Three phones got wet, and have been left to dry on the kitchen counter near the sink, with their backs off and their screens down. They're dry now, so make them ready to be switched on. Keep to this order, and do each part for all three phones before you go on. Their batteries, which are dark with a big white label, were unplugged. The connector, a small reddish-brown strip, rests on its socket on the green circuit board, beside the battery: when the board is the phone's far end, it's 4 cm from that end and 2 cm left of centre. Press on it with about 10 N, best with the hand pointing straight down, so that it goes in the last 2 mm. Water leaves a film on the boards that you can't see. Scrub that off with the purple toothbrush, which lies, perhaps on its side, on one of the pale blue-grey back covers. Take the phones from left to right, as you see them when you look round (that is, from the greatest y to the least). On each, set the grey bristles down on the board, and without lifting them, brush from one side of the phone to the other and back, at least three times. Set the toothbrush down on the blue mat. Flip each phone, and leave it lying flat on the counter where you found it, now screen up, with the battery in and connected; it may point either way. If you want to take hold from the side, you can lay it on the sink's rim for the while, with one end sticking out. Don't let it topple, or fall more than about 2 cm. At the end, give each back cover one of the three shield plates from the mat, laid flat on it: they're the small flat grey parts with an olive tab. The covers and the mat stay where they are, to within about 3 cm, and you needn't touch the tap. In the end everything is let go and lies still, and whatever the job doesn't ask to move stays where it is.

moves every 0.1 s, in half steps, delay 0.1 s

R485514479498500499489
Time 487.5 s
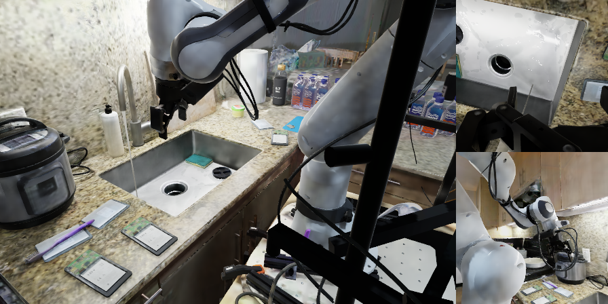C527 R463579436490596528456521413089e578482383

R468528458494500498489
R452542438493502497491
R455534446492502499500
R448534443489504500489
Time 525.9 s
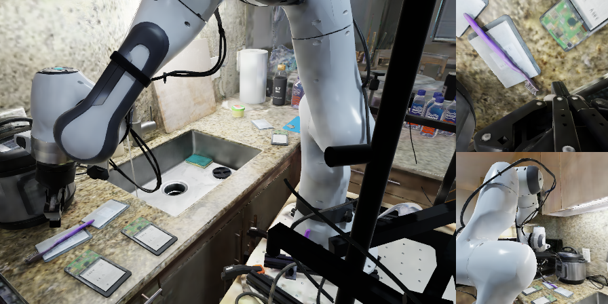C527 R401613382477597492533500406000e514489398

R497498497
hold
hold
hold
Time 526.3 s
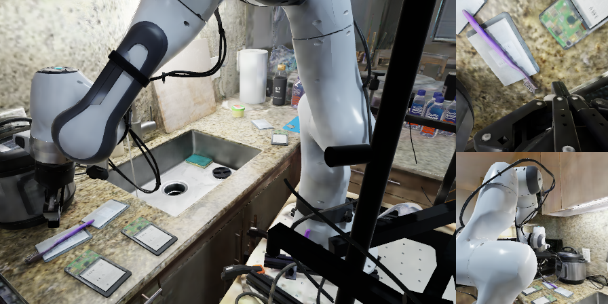C527 R401613381476597491534500406000e514489397

hold
R501512518507488503514
R502524536517478505500
R506536553525468508505
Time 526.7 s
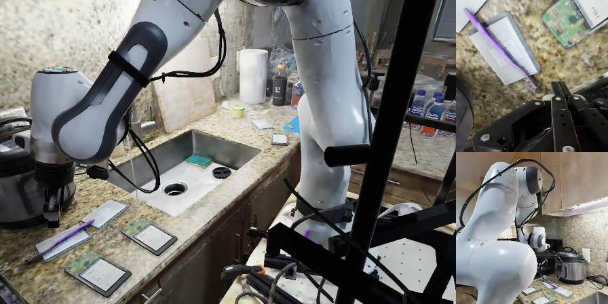C527 R401613382476597492537501407008e514489397

R510544563529462508495
R515546563528460510500
R515542561528458512500
R515540561527458514508
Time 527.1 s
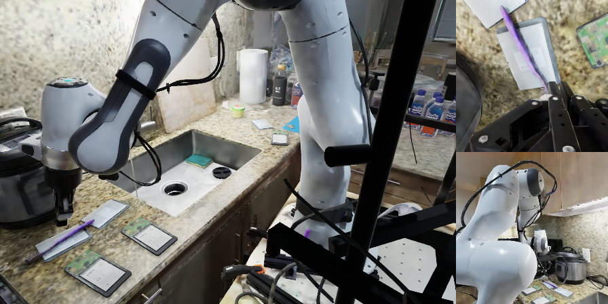C527 R400619391472596499552515416007e511490398

R518538560526458515508
R518528540519470510506
R518526534518472510500
R516522529515472511500
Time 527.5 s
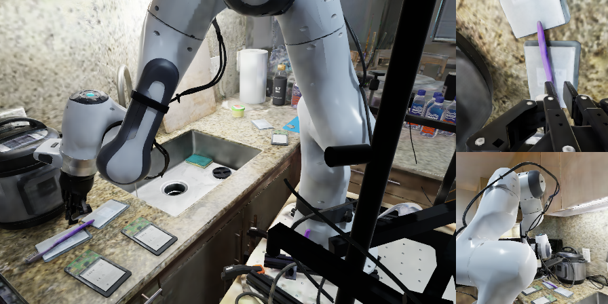C527 R400625400465593505564528429015e509492399

R514520528515472511500
R516516520510480507500
R516516518508482506507
R515512511506484507507
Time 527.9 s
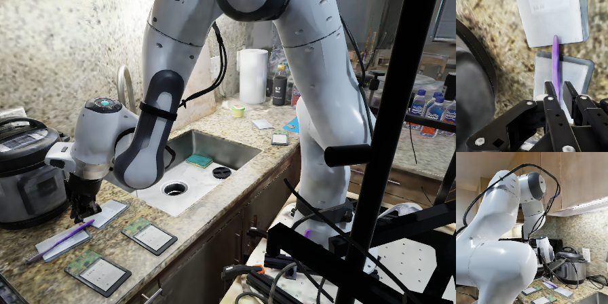C527 R400628404459591507570536439016e507494398

R515512511506484507506
R517512511506486507500
R515512511507486505500
R516512509505486504500
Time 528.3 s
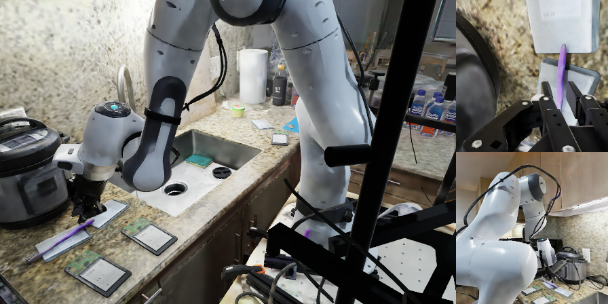C527 R400629407455589507573541445023e505495398

R515512506505486504500
R516508503503490503500
R515506500502494501500
R516504494
